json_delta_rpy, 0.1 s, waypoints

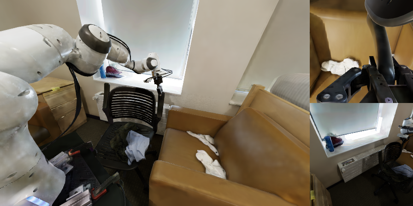R 769 72 85, 0 -36 -93, 89 42 -16, 27. Camera 98 -358 458, 70 52 -48, 62 -78 7

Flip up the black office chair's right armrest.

{"arm": {"position": {"x": -12.3, "y": -23.0, "z": -1.7}, "rotation": {"roll": -0.4, "pitch": 3.5, "yaw": -2.2}, "grip": 0.00}}
